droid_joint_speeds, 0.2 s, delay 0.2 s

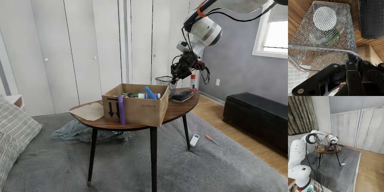R joints 15 28 -28 -94 53 101 -129, 655 64 98, 2 65 -76, -98 -12 -13, 6. Camera 36 612 292, 82 -49 -31, -52 -85 -3

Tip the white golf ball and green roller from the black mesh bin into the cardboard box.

[-0.03, -0.11, 0.00, 0.21, -0.09, -0.21, 0.22, 1.00]
